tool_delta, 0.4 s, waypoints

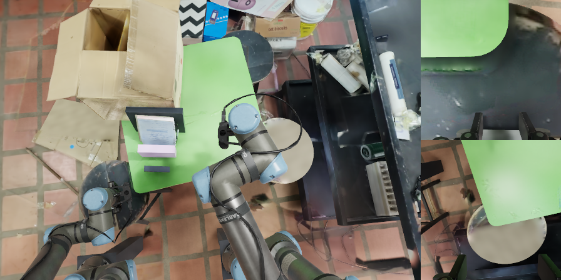R 190 892 176, 26 97 0, 3 -1 100, 75. L -357 1242 -9, 0 100 0, 25 0 -97, 42. Camera 1270, 5 98 21, 100 -5 0

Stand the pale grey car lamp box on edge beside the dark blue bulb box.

R500500500500500500501 L485499513500500500501
